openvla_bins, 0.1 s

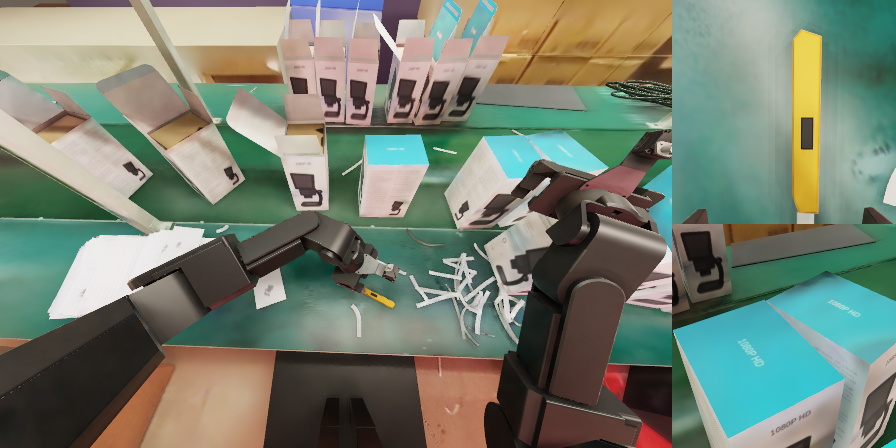R 393 -80 357, 47 -60 64, 88 41 -26, 99. L 74 135 522, 44 60 67, -45 79 -41, 55. Base. Camera 600, -1 -50 -86

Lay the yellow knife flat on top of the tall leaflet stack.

128 128 128 128 128 128 254 135 138 136 124 128 127 127 128 128 128
